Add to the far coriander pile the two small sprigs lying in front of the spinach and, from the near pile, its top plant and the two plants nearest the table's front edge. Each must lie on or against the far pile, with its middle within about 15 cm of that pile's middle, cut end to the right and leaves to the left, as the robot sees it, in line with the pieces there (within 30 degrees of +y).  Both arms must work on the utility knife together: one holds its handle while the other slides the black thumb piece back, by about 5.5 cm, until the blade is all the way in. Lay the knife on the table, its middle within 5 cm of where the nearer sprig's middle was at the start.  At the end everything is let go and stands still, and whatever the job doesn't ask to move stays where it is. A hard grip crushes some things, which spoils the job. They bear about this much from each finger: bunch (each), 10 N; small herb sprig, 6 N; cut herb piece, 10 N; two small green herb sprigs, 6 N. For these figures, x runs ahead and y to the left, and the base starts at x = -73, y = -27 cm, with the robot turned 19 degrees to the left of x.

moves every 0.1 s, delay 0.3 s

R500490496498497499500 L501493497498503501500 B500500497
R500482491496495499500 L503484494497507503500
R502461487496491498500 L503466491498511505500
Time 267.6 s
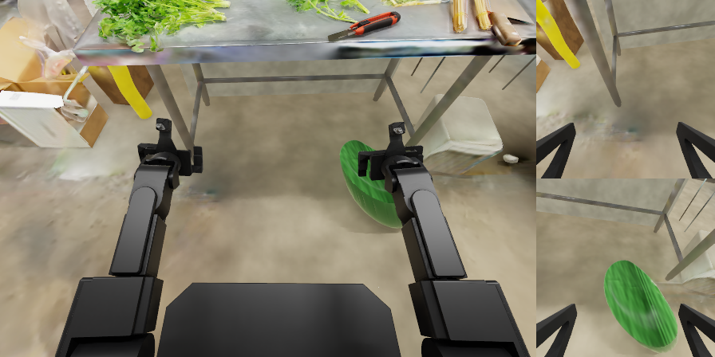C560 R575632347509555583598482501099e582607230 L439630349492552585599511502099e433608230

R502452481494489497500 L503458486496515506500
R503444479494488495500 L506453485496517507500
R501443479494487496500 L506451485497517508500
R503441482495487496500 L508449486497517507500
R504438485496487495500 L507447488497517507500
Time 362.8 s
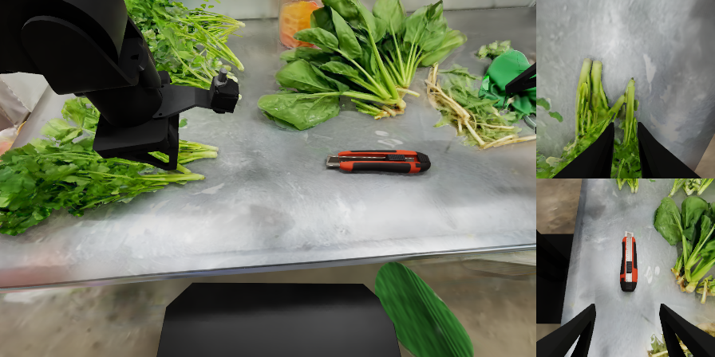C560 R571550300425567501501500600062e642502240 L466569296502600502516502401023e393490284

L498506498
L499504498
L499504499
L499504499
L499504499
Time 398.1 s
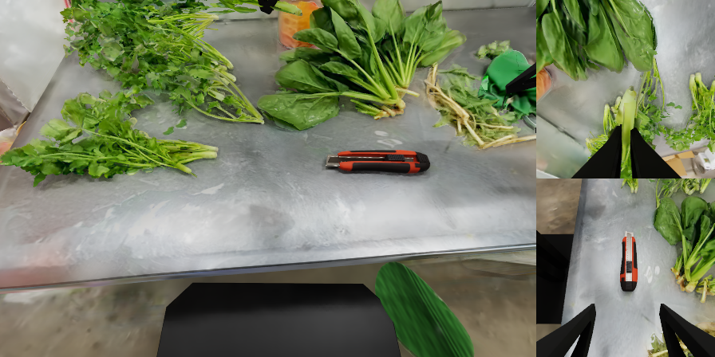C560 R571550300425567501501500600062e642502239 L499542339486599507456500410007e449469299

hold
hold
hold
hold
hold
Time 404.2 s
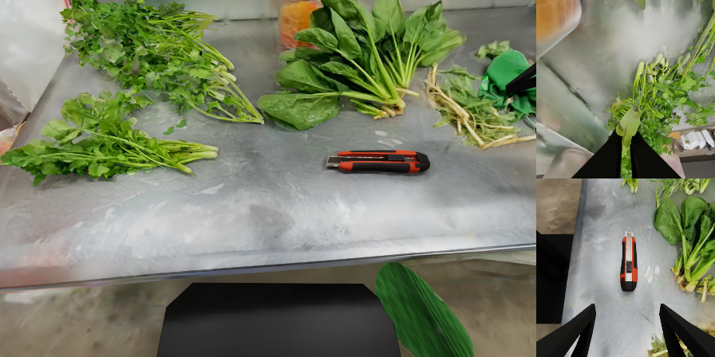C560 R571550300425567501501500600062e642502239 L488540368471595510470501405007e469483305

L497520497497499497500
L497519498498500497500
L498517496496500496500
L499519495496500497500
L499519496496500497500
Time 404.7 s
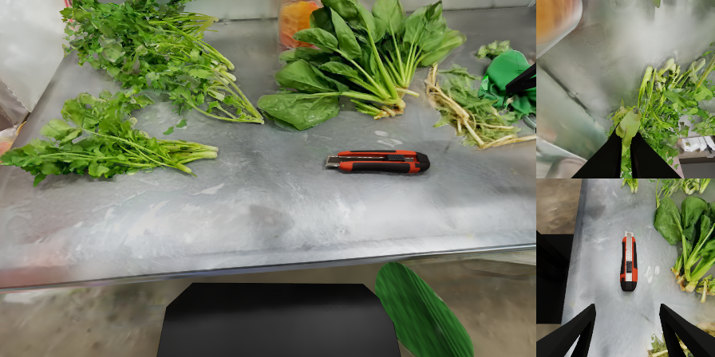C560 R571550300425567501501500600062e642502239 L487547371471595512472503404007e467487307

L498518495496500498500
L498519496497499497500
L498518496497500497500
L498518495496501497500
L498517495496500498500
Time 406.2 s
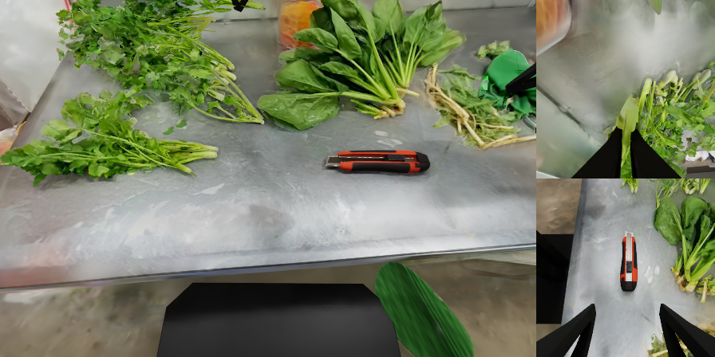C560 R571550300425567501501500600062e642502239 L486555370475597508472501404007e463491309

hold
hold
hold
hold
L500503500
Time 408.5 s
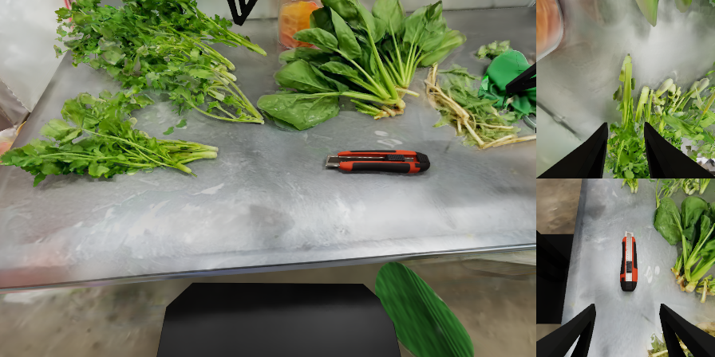C560 R571550300425567501501500600062e642502239 L487558368477597506472499404035e462492310

L507464499501500497500
L507462500502499497500
L507462500502499497500
L506463501502500498500
L505477502
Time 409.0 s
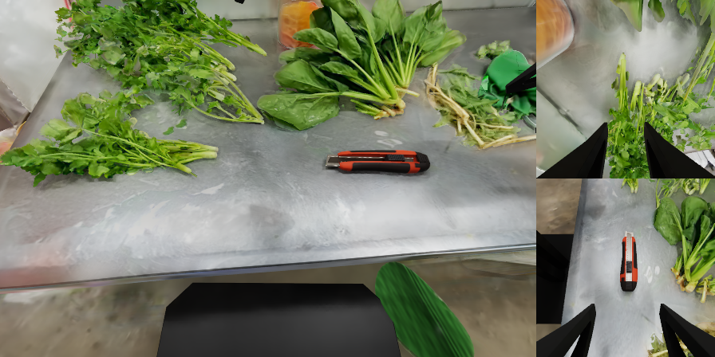C560 R571550300425567501501500600062e642502239 L489548366483599503472498404035e463487308

L503489504503499501500
L502497503
L502497503
L502497503
L503497503
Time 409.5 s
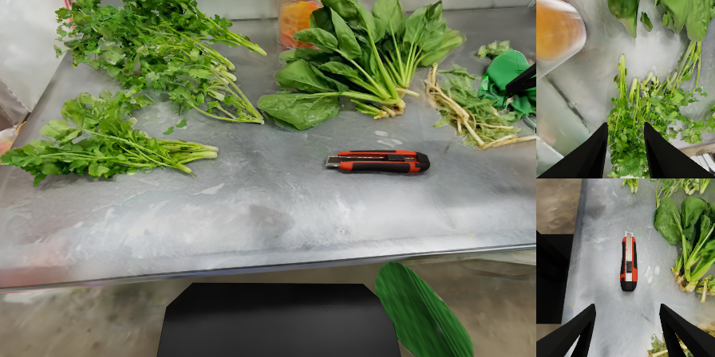C560 R571550300425567501501500600062e642502239 L491537365488599503472499404035e465482305

L502498502
L501499501
hold
hold
hold
hold
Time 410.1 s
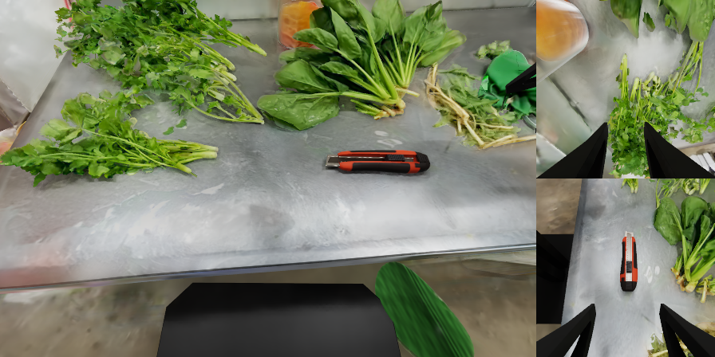C560 R571550300425567501501500600062e642502240 L491537366487599504473500404035e465481305

R491499502500502498464 L496497492
R483497504500503497464 L491494484500500498500
R470493500500501497478 L487491469496501493500
R463493501499502496500 L479492465496500494500
R468494497499500497500 L484498468496502496500e452486489
R469495496500500497500 L489498466496503496500e455490488
R466495501499503496500 L489499463496502494500
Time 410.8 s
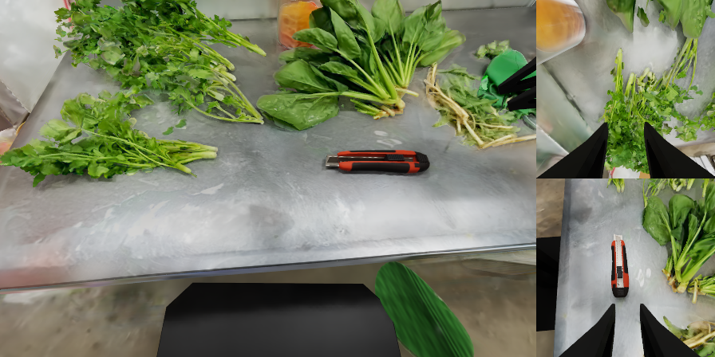C560 R565548304429570508511500599024e641501242 L487534361489599506476503403035e456474302

R465494497499500496500 L485496465497502495500
R465495497500500496500e489493524 L485493465498501495500
R465496501499503496500e487494526 L486497462498501495500
R465497498499501497500 L486498463497502496500
R465500498498500495500 L487498462497501495500
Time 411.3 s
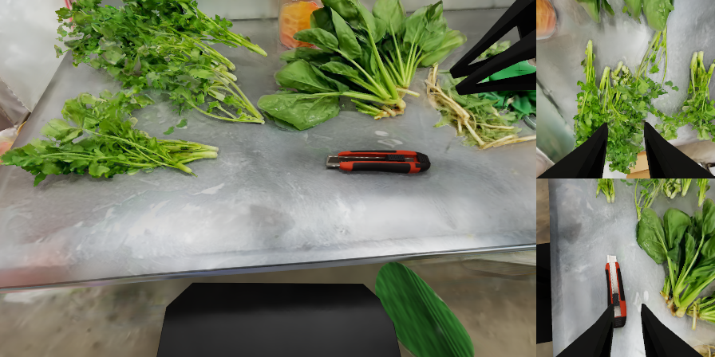C560 R551545307435575512519500598026e637495251 L479531348495600503478501402035e435467295

R465500501497502494500 L489499461498500495500
R467499501499501495500 L487500462498500496500e461503480
R466497502499501494500 L487501462498500496500e461507480
R466498504497503492500 L489502459497500494500
R466499504498501493500e468489533 L490501461498501495500
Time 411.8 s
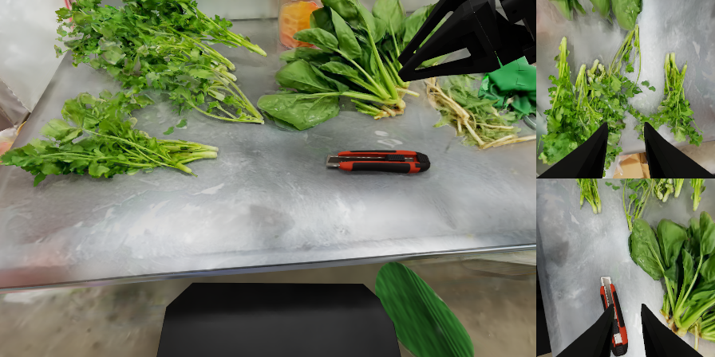C560 R536544311442580516528501596026e629490265 L471529334501600502481502402035e420463285

R468499507498502493500e467492531 L491499461498501495500
R468503510496505493500 L489502459498500495500
R469505511497504494500 L489502461498500495500e467512476
R468505511497504494500 L489503460498500495500e467515476
R468504514496506493500 L490502458497500494500
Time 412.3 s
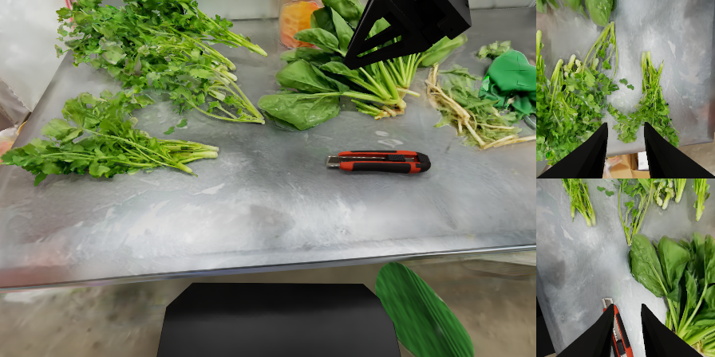C560 R523543314453586517534500594026e616483278 L466529321506600501484502401035e406463276

R469503513497504493500 L491501461498501495500
R468502513497504493500e459499522 L492500466499500496500
R468503515497507493500e457502521 L492503468498500496500
R467504512497505495500 L493503472498500497500
R471509509496504494500 L496503482
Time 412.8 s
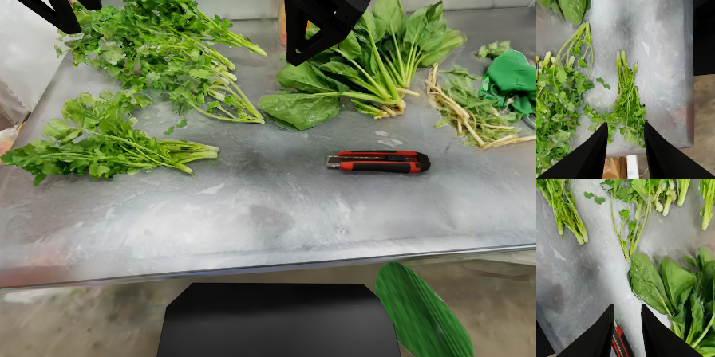C560 R507546320468594515543500590026e594477292 L459528304514599500489502401035e391468263

R474511512496506494500 L499503489e493509497
R481510509497504496500e474511513 L501503492e494509500
R485514506496503497500e481516513 L502503492498502498500
R488516507497503498500 L502504492498502498500
R487515509498503497500 L502504493498501498500
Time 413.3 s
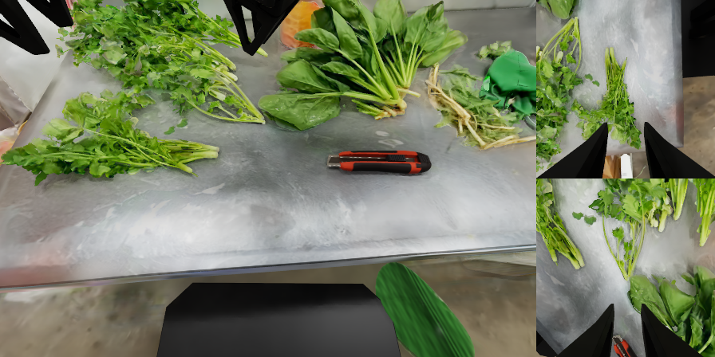C560 R494547325480597513550498586026e576476299 L456528298515599501490502400035e386470257

R490511504499501497500 L501504495
R494512504 L501502497
R496512504498502498500
R495513503498501497500
R494512503
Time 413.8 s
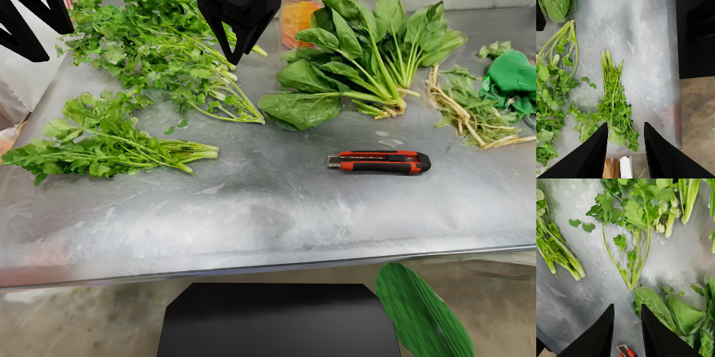C560 R489551327484598510553500585026e568480302 L457529297516599499489501401035e385471257

R495512503499501498500e492511506
R496512503498502498500
R494512501
R495507501
R497504501
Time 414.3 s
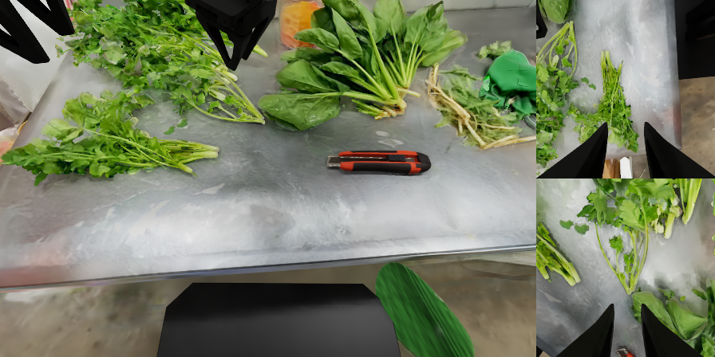C560 R488555329488599509555499583026e565482304 L457529296516599499489501401035e385472257

R498504501
R498504500
R498504500
R498504500
R498503500
hold
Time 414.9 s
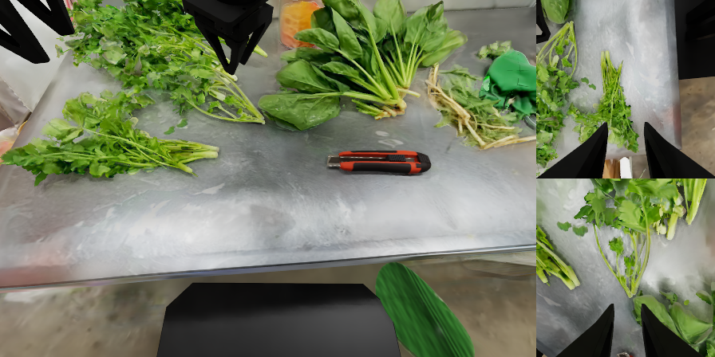C560 R487557329489599508556500583026e563483305 L457529296516599499489501401035e385472257

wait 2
R495505501502497500500
R490510503503493500500
R484516502504490499500
R485520504504490499500
R489515502503493499500
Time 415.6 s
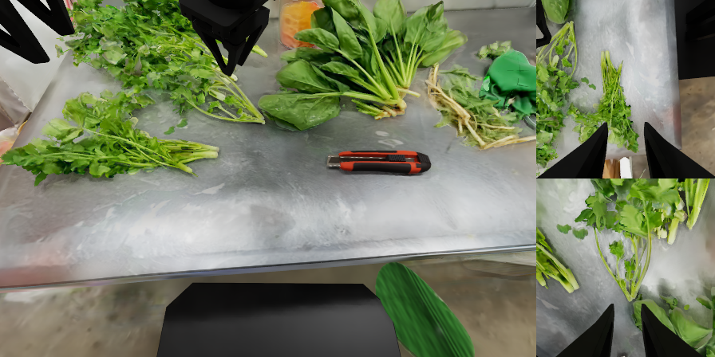C560 R485558330488599509553498585026e562484305 L457529296516599499489501401035e385472257

R493512504502495499500
R493510504503495500500
R494510503502496500500
R496510500
R497508502
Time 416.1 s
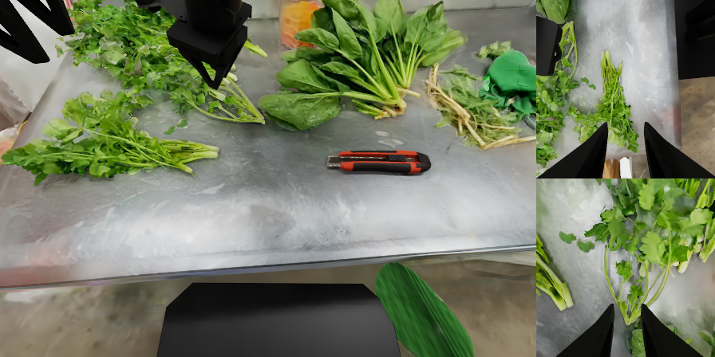C560 R479564331487598514539492592026e556488307 L457529296516599499489501401035e385472257

R497508502
R498509502e498511503
R497509502e498512504
R497508500
R497502500
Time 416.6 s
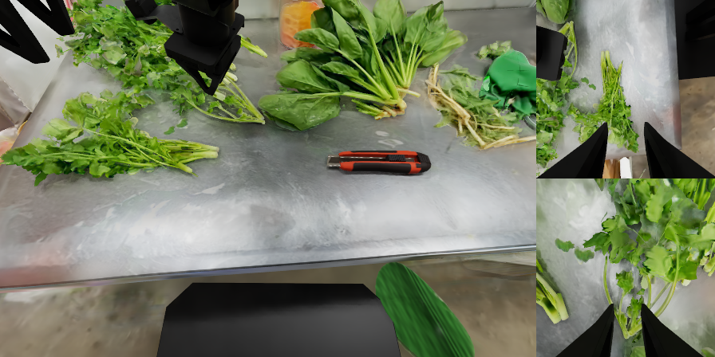C560 R477568332487598515537490593026e553490308 L457529296516599499489501401035e385472257

R499498500
R499498500
R499498500
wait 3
R500503500
R500506500499501500500
R500507500
R500510500
R499512499498500501500
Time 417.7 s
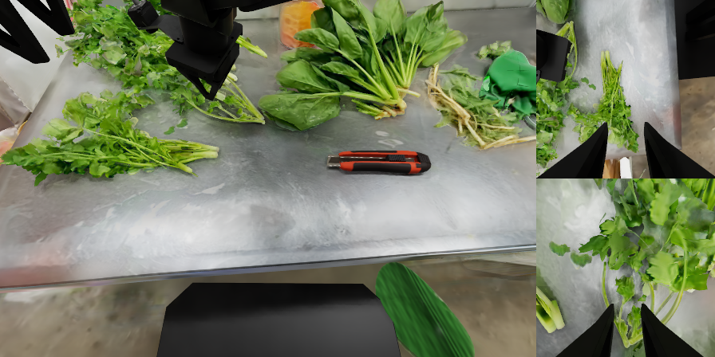C560 R476570332487598515537491593026e552493309 L457529296516599499489501401035e385472257

R499510499
R500511500498501500500
R501510501
R500511501498501500500e502514503
R500512499e502515504
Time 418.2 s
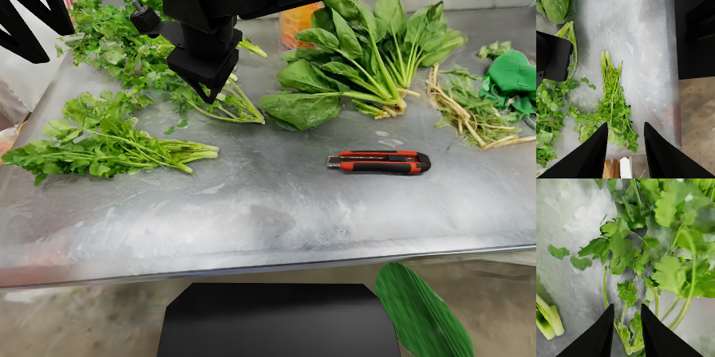C560 R475573332486598513537493592026e552496310 L457529296516599499489501401035e385472257

R499512498497501501500
R501509499
R501507501
R501509500
R501510499
